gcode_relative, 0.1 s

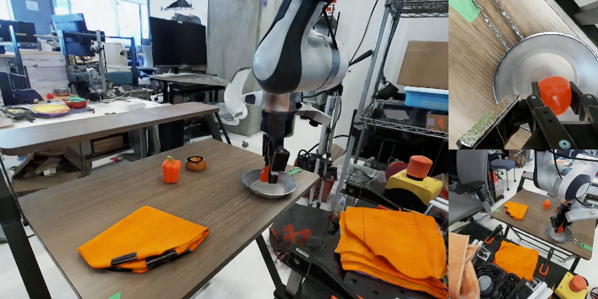R 539 -99 42, -2 1 -100, -72 69 2, 37. Camera 253 411 331, 61 -70 -37, -74 -67 5

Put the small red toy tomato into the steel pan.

G91 G1 X-0.3 Y0.0 Z-2.4 A0.0 B0.0 C0.0 S0.0
